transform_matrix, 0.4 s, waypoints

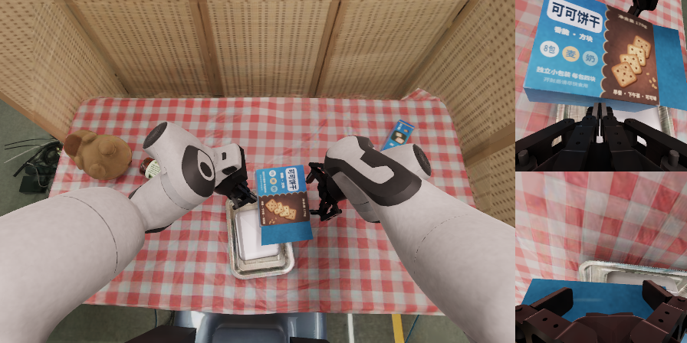R 500 -165 108, -3 55 -84, -96 -25 -13, 85. L 476 -5 133, -12 -57 -81, -94 -20 28, 2. Camera 267 -36 884, 36 2 -93, 8 -100 0
right matrix: 0.277 -0.961 -0.029 0.500 -0.801 -0.247 0.546 -0.165 -0.532 -0.127 -0.837 0.108; gripper: 0.085
left matrix: 0.323 -0.939 -0.116 0.476 -0.794 -0.203 -0.573 -0.005 0.514 0.277 -0.812 0.133; gripper: 0.002

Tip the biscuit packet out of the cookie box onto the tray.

right matrix: 0.271 -0.957 -0.099 0.451 -0.792 -0.280 0.543 -0.205 -0.547 -0.069 -0.834 0.107
left matrix: 0.363 -0.921 -0.139 0.429 -0.782 -0.220 -0.583 -0.066 0.506 0.321 -0.800 0.127; gripper: 0.000
